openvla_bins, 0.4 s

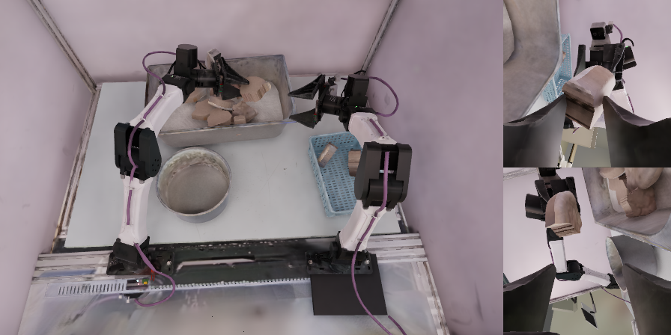R 131 -196 924, -88 -27 38, 13 65 75, 83. L -27 -258 942, 95 -8 31, 22 -54 -81, 44. Camera 966, 1 -46 -89

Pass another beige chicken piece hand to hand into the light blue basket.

115 118 126 124 116 134 254 138 120 133 116 136 116 99
